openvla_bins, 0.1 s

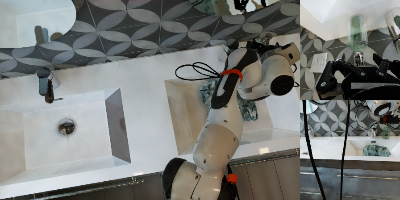R 455 -228 1197, 16 -53 83, -98 -20 6, 88. Camera 1375, 0 -25 -97

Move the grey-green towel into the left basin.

128 129 126 128 128 128 255
